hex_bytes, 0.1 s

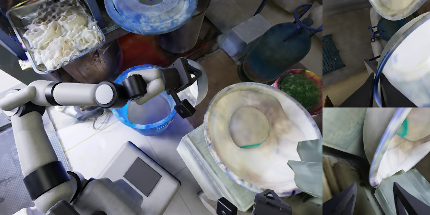R 278 475 -95, 53 73 44, 2 -52 85, 48. L 106 417 245, 83 41 38, -46 89 3, 8. Camera 1324, 0 95 32, 100 0 0

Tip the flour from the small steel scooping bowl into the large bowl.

80080080080080080070D7EB8B38107797E3802FFF
